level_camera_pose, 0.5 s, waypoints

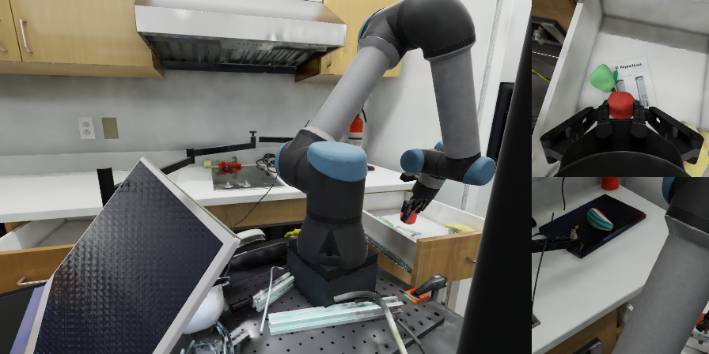R 542 378 900, -16 94 30, 89 0 46, 37. Camera 503, 0 24 97, 100 0 0
R636594475484594530589500546037

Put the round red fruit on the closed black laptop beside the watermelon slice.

R637562488486594532591500540000
